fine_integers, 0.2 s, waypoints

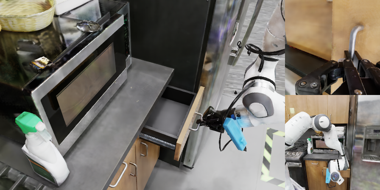R 499 -146 -95, 70 35 -62, 55 27 79, 11. Camera 145 453 705, 56 -45 -70, -63 -78 0
49888,-14637,-9480,13072,21027,10299,1074

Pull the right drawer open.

42610,-18080,-9901,13445,21671,9470,0
